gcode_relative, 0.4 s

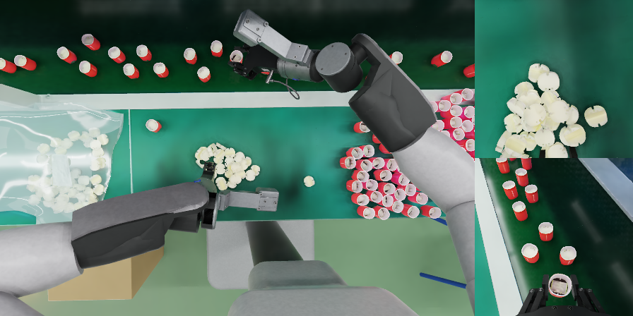R 516 106 79, 31 67 -67, 91 -42 0, 29. L 236 177 18, 16 -2 -99, -98 12 -16, 33. Camera 281 117 731, 0 -1 -100, -1 -100 1

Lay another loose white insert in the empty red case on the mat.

T1 G91 G1 X0.1 Y0.1 Z0.4 A0.0 B0.0 C0.0 S17.4
T2 G91 G1 X0.5 Y-0.3 Z0.1 A-0.1 B-0.4 C0.0 S17.5
